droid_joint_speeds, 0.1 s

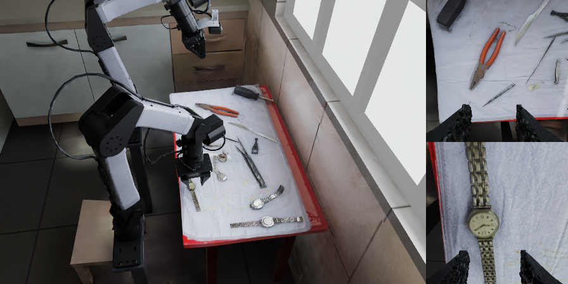R joints 33 88 49 -51 0 -61, 202 -97 39, 1 0 -100, 100 6 1, 41. L joints 11 77 90 -81 7 14, 274 266 273, 39 -4 -92, -8 -100 1, 37. Camera 149 -784 884, 11 71 -70, 99 -15 1

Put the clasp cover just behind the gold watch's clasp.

[-0.44, -0.01, 0.25, -0.24, -0.11, -0.17, 0.55, -0.13, -0.02, -0.29, 0.16, -0.02, 0.24, 0.61]
